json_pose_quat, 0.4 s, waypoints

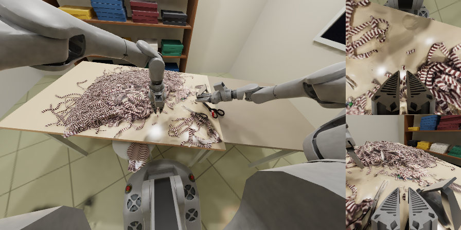R 615 -321 51, 51 63 -59, 78 -63 0, 30. L 524 -6 35, 2 0 -100, -3 100 0, 22. Base. Head -10 51. Camera 47 13 591, 61 -16 -78, -15 -98 9
{"right": {"position": [0.615, -0.321, 0.051], "rotation": [0.195, -0.803, -0.386, -0.410], "gripper": 0.030}, "left": {"position": [0.524, -0.006, 0.035], "rotation": [0.012, -0.014, 1.000, 0.000], "gripper": 0.022}, "base": [0.000, 0.000, 0.000], "head": [-0.180, 0.898]}

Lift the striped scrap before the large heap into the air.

{"right": {"rotation": [0.195, -0.803, -0.386, -0.411], "gripper": 0.031}, "left": {"position": [0.523, 0.000, 0.024], "rotation": [0.008, -0.014, 1.000, 0.003], "gripper": 0.024}, "base": [0.000, 0.000, 0.001], "head": [-0.180, 0.897]}
